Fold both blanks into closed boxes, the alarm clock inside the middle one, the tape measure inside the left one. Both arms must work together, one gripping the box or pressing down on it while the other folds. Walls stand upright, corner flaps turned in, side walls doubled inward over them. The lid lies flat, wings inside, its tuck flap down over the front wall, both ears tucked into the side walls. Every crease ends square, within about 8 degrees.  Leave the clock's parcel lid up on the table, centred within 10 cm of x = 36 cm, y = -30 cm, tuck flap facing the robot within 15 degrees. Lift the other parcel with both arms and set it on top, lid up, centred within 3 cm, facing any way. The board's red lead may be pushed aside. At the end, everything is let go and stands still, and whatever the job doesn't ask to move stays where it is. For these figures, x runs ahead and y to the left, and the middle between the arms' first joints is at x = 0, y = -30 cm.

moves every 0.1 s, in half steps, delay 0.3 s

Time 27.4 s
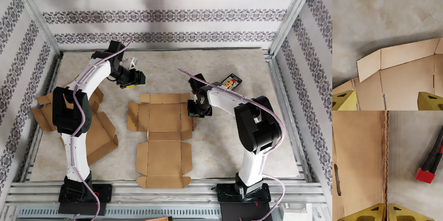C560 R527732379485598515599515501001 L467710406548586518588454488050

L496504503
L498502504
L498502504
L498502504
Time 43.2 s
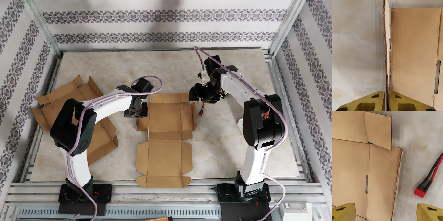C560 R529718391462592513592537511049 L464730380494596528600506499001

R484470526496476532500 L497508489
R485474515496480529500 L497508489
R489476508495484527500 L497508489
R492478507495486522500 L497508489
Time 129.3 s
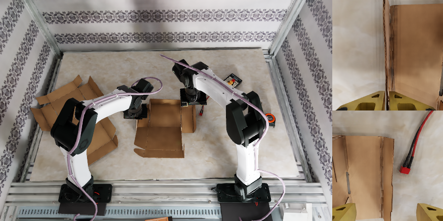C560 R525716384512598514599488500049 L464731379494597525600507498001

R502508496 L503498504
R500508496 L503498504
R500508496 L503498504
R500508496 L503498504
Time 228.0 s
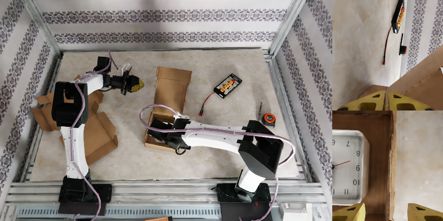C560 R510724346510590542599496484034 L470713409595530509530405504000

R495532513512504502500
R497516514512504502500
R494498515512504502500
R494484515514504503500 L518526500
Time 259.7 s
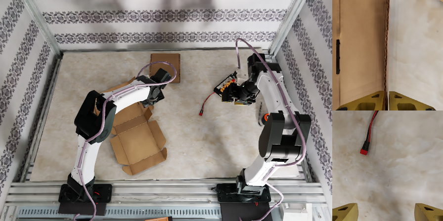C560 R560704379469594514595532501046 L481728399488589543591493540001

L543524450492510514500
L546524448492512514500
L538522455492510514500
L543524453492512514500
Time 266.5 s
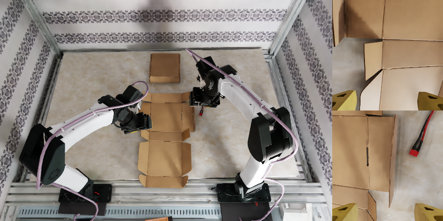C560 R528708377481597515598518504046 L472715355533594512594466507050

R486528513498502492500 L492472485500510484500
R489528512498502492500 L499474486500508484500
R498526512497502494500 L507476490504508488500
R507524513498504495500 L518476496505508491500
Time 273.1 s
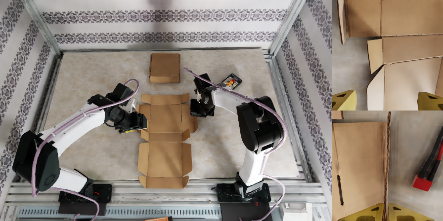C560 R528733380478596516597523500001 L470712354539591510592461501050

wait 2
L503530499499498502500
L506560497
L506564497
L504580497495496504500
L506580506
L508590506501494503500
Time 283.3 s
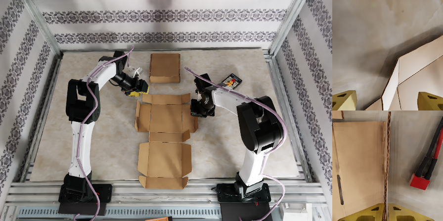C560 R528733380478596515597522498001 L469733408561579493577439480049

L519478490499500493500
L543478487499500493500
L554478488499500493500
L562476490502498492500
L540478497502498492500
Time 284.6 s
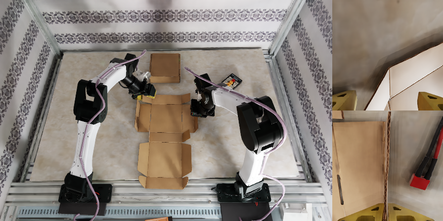C560 R528733380478596515597522498001 L477735405552585492583447483049

L494450511513482534500
L493456505511482535500
L489466499505482537500
L487476495504482539486
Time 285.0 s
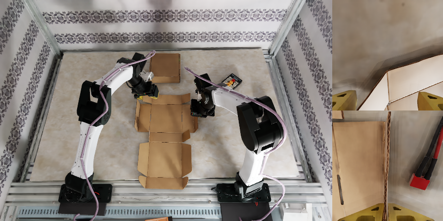C560 R528733380478596515597522498001 L478735405536593499592464485049

L485488494502482539486
L482506488498482542492
L478518486495480543500
L477518483494480545500
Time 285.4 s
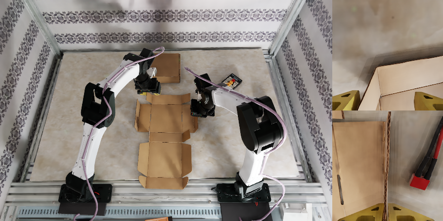C560 R528733380478596515597522498001 L481728407520598508597481487037

L476512485494480545500
L481508485496486529500
L481508481492490514500
L476506481492492507500
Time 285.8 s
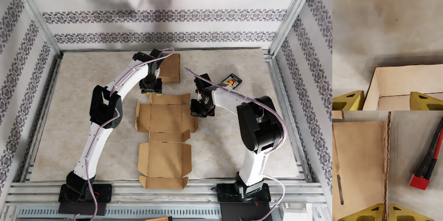C560 R528733380478596515597522498001 L483730408503600509600497493036

L476504485494492506500
L480502487494492506500
L483498489497492505500
L484494492498494504464
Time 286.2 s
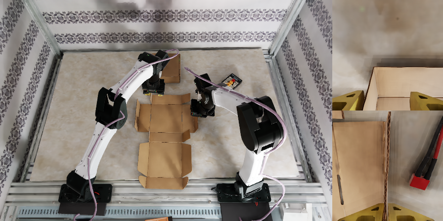C560 R528733380478596515597522498001 L483731407499600508600502494036

L484494492498494504464
L488492493498494504486
R498498504 L497492496
R498498504 L497492496
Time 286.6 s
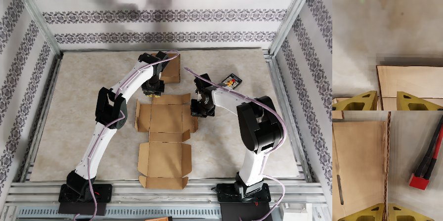C560 R529733380479597515598522498001 L481732406497600507600503496008

R498498504 L498492495
R496498503 L498492495498500499530
R496498503 L498492495498500499530
R496498503 L497492496500500500520
L500492500
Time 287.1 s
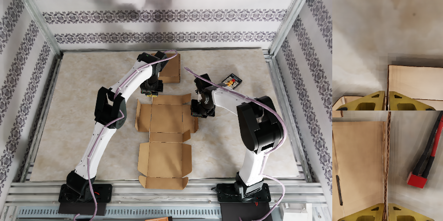C560 R529733380479597515598521498001 L480732406496600506600504497006

L502492501
L503490504
L502456501
L501422498
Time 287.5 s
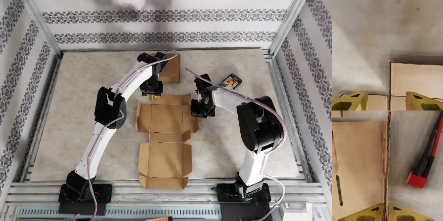C560 R529733380479597515598521498001 L480732405495600505600505497030

L496402486505500498520
L487414470507500499520
L465468434502502505511
L462486427509502505500
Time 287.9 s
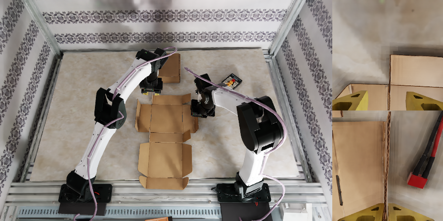C560 R529733380479597515598521498001 L481720407499599511600502498039

L470490445525502500500
L482484470537502495500
L487486482539502496500
L491488491537500495500
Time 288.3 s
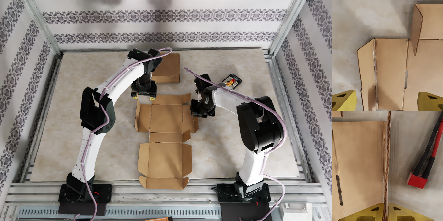C560 R529733380479597515598521498001 L472716391493600503600507497050

L495490497531500496500
L496492503526498498500
L499494506522498498500
L499498506519498499500
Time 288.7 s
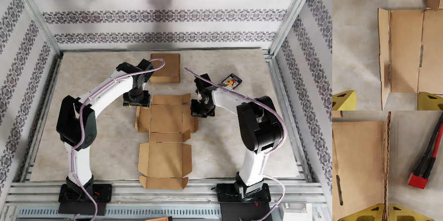C560 R529733380479597515598522498001 L466713379494599514600506495050

L501498507519498499500
L502498510516498500500
L503498511516498500500
L504498514514498499500
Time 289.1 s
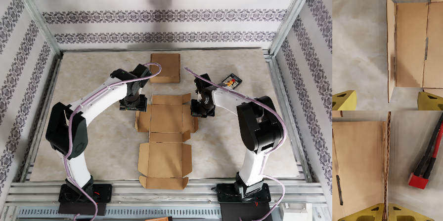C560 R529733380479597515598522498001 L464712376495598519600506495050

L509502521512498499500
L514502528510498498500
L515504531510498498500
L515502531510498498500
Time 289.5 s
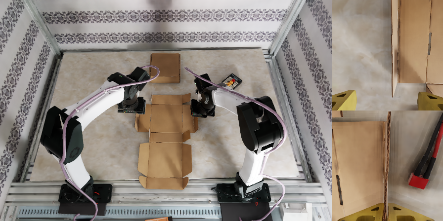C560 R529733380479597515598522498001 L463711373495598521600506495050

L515504531510498498500
L515504531510498498500
L515504531510498498500
L515504531510498498500
L514504528507498499500
L511504522
L509506514
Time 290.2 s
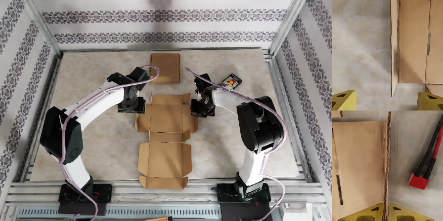C560 R529733380479596515598522498001 L463711374495597523600506495050

L503506504
hold
hold
hold
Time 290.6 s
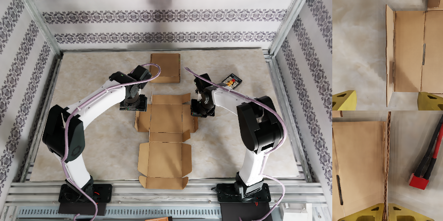C560 R529733380479596515598522498001 L465711377495597525600506496050

L500530500
L500560500499498502500
L498574499
L495590493494498503500
L495590497
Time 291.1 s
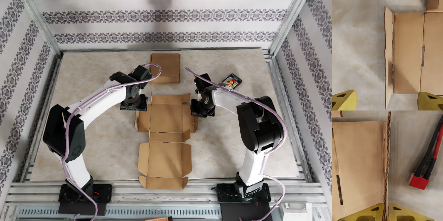C560 R529733380479596515598522498001 L465712378496596526600505497050

L496592500
L496594500500498500500
L496564500
L496534500
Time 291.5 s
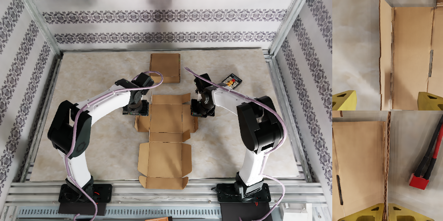C560 R529733380479596515598522498001 L465726378494597524600507497050

L496510500
L492508494
L496502491
L501494494500500500500
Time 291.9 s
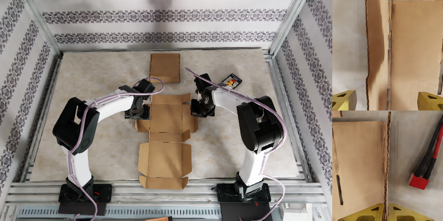C560 R529733380479596515598522498001 L466732379495597525600506497050

L499496493
L499496493
L497496494
L495496493
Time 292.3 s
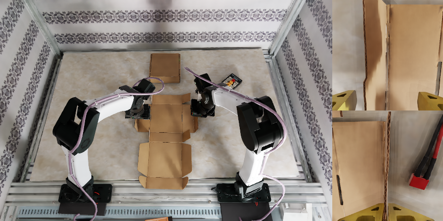C560 R529733380479596515598522498001 L466732379495597525600506498050

L495496493
L495496493
L495496493497500501460
L495496493497500501460
L495496493497500501469
L497496494500500500489
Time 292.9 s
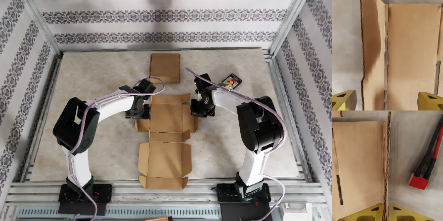C560 R529733380479596515598522498001 L466732379495597525600506498031

L497496496
L503498495
L501498494
L501498494
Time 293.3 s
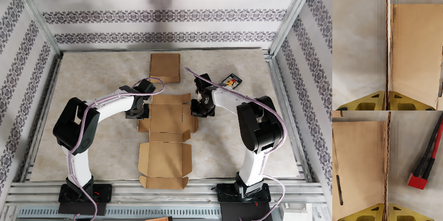C560 R529733380479597515598522498001 L466732379493596526600507498001

R500500500500500500529 L503500495
R500500500500500500529 L502500496
R506472497500500500519
R514442491
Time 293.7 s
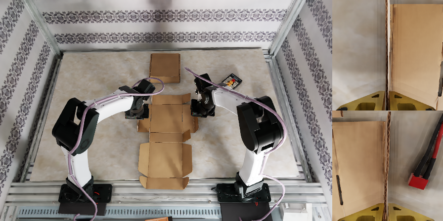C560 R529733380479597515598522499006 L466732379494596526600507498001

R516428488502500501500
R516410491502498505521
R518400496500496509521 L499502497
R505418525494490520510
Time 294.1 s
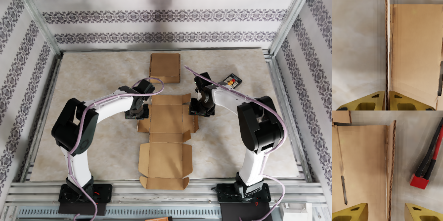C560 R528731380478597515598522499029 L466732379494596526600506498001

R492444545489484528500
R486474543487482529500
R483498541480480528500
R480496533479478527500
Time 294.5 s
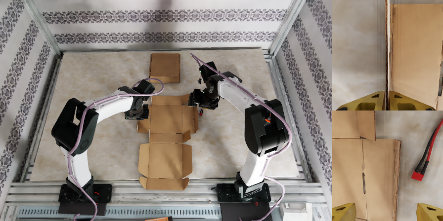C560 R529715387469594517595531500049 L465732378494597525600506498001

R478482541485480528500
R485482524488482523500
R493486510488486518500
R494492503485486515500
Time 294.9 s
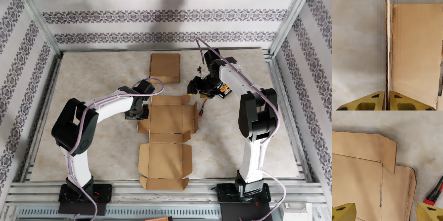C560 R526715399456589510590544505049 L465732378494597525600506498001

R495496509486488513500
R497496505489490512500
R501498498488492510500
R500498496489494508500
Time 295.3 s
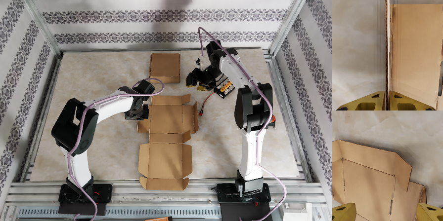C560 R524712404449586506586550508049 L465732378494597525600506498001

R501498498491494509500
R501500498489494508500
R507506490492496502500
R510510485492498498500
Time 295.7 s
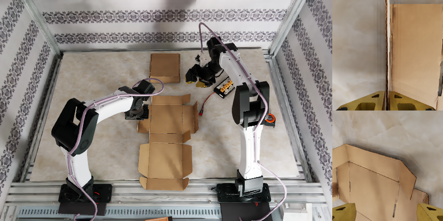C560 R523711408445584503584554510049 L466732378494597525600506498001

R511510479493498496500
R511510479493498496500
R511510479493498496500
R510508481493498496500
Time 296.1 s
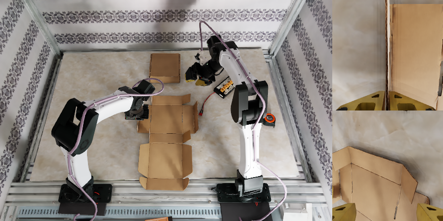C560 R523711409445583503583555510049 L466732378494597525600506498001

R510508481493498496500
R509504482495500497500
R509502487
R508496493
R504486500
R503484504
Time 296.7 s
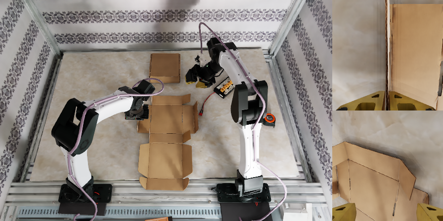C560 R524714406446584498583554508049 L466732378494597525600506498001

R499484502
R499484502
R499486502
R499492502
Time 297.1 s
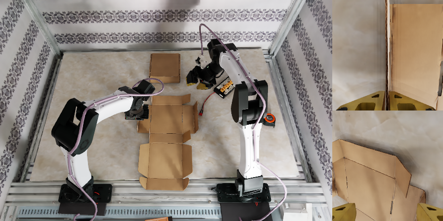C560 R524714406446584498584554508049 L466732378494597525600506498001

hold
hold
hold
R494530494499498497500
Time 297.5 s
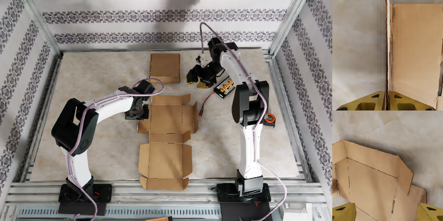C560 R524712406446584500584554509049 L466732378494597525600506498001

R489560487
R486566488498498495500
R485572499503498495500
R476570510509498496500
R475584505507498495500
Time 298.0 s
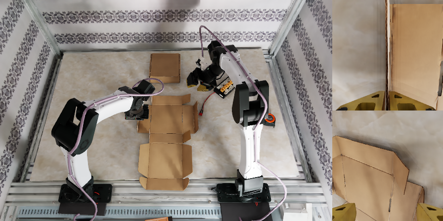C560 R525717403447585496585553506049 L466732378494597525600506498001

R474592502507498495500
R478562511506500497500
R482534517507502499500
R485518519
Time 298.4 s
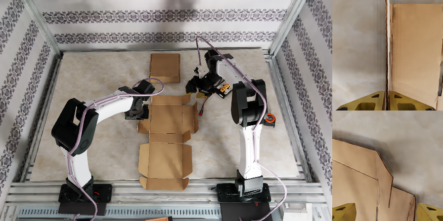C560 R524727401450586496586550508049 L466732378494597525600506498001

R488518514
R473516513
R458514514502502501500
R458514514
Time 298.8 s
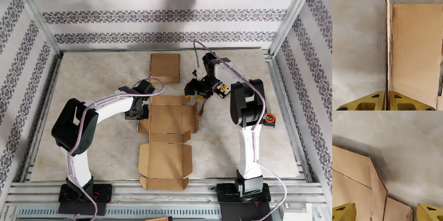C560 R523730402450587498586549510049 L466732378494597525600506498001

R453516516
R455518517
R461520518
R471524516
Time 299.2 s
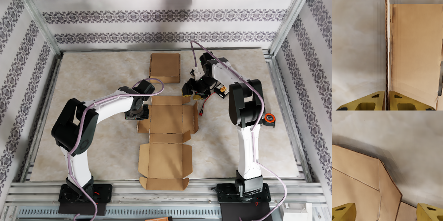C560 R520729402450587498586549511049 L466732378494597525600506498001

R482530513
R489532512499506488500
R491532513499510477500
R489530512500510470500
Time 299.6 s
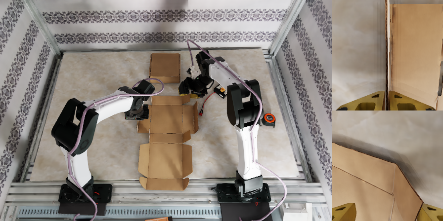C560 R517728402450587500586550511049 L466732378494597525600506498001

R485526510499510468500
R490532502496510466500
R495538497492512464500
R497544494490512463500
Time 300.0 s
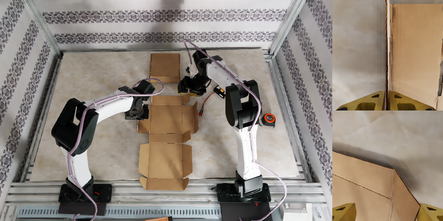C560 R516726405459591505591540511049 L466732378494597525600506498001

R499546493490512463500
R499546493491512461500
R499546493491514461500
R500546491491514461486
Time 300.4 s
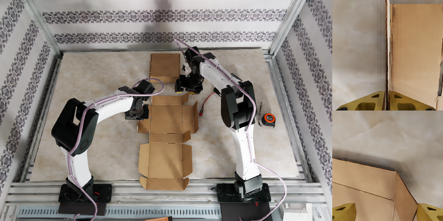C560 R515726405473596507596527509049 L466732378494597525600506498001

R503548490492514460486
R505548491490512459493
R505548491490512459500
R506546489491510470500
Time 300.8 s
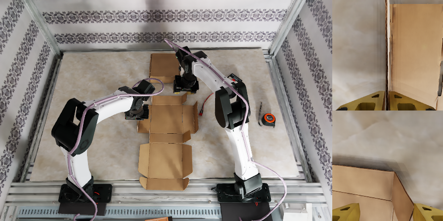C560 R513726405485599508599514505039 L466732378494597525600506498001

R508546484491508479500
R508542484491508486500
R506542489492506489500
R506542489492506489500
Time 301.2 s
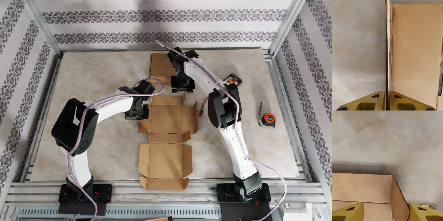C560 R513727405498600508600502503036 L466732378494597525600506498001

R506542489492504489500
R503540490491504491464
R500532491495502493464
R498516495497500496486
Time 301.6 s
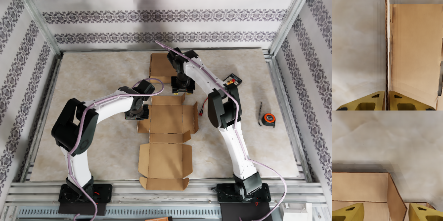C560 R513727405500600507600500501036 L466732378494597525600506498001

R500500500500500500504
hold
hold
hold
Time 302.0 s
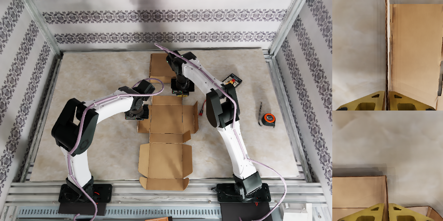C560 R514731404503600505600497499001 L466732378495597525600506498001

R500500500500500500496
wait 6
R501496498516500500499
R502490496534500500499
R503488495543500500499
R499488497543500500499
R495488502541498499499 L495500502
R496490500541498499499 L494500503
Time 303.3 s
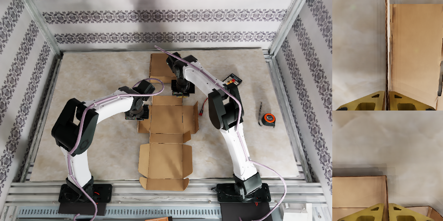C560 R515730403503599516600497498001 L466732378495597525600505497001

R496490500541498499499 L495500502
R496490500543498500499 L495500502
R496490500542498502499
R496490498542498502499
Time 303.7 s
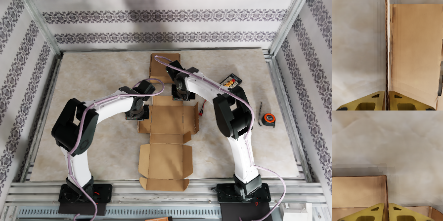C560 R515729401504594535600497497001 L466732378495597525600505497001

R496490498540498501499
R496490498541498499499
R497492496541498499499
R497492496543498500499
